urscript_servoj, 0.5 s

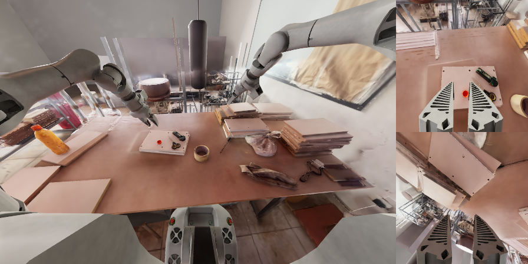R joints 50 -38 -125 -78 -86 46 -3, 628 -214 259, 61 11 -78, -56 76 -33, 74. L joints -9 67 71 -89 -131 68 46, 475 314 159, 39 -11 -92, -11 -99 8, 46. Base. Camera -107 25 566, 78 0 -63, 0 -100 0
servoj([0.8692, -0.6659, -2.1781, -1.3674, -1.5082, 0.7948, -0.0529]) # right
rq_move(98) # right
servoj([-0.1569, 1.1644, 1.2368, -1.5503, -2.2918, 1.1941, 0.8005]) # left
rq_move(156) # left
set_base([0.000, 0.000, 0.0000])

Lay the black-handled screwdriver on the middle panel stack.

rq_move(95) # right
servoj([-0.1830, 1.0852, 1.3167, -1.6216, -2.3287, 1.1019, 0.8311]) # left
rq_move(153) # left
set_base([0.000, 0.000, -0.0003])
